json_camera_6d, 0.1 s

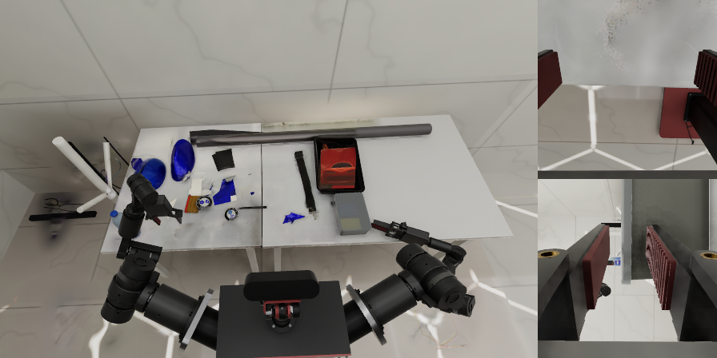R 498 212 1307, -93 -30 23, 3 55 83, 27. L -442 196 1256, 3 52 85, 100 -7 1, 86. Camera 1289, -3 -55 -83
{"right": {"position": [0.498, 0.212, 1.307], "rotation": [0.374, -0.779, 0.503, 0.029, 0.551, 0.834], "gripper": 0.027}, "left": {"position": [-0.442, 0.196, 1.256], "rotation": [-0.063, -0.849, 0.525, 0.998, -0.067, 0.011], "gripper": 0.086}}

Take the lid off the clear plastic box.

{"right": {"position": [0.491, 0.211, 1.308], "rotation": [0.372, -0.779, 0.504, 0.028, 0.553, 0.833], "gripper": 0.020}, "left": {"position": [-0.442, 0.196, 1.256], "rotation": [-0.064, -0.849, 0.525, 0.998, -0.068, 0.012], "gripper": 0.086}}
